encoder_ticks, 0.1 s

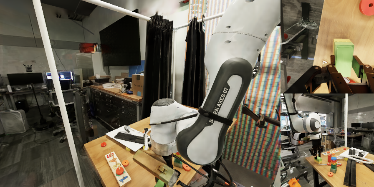R joints 8 1 20 -159 -7 161 117, 336 186 53, 2 0 -100, 99 15 2, 31. Camera 114 478 511, 73 -64 -24, -66 -75 -3
2143,2064,2275,235,1963,3878,3376,31

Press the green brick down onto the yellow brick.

2143,2083,2269,237,1931,3896,3399,0
